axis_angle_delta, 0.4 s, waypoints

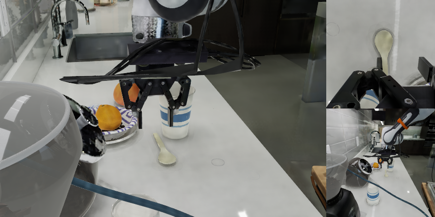R 495 -162 82, 0 7 -100, 97 23 2, 60. Camera 450 498 413, 4 -91 -41, -100 -4 0

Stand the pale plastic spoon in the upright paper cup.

position: -2.3 1.1 -0.7; rotation: -0.91 -0.07 0.40 4.7
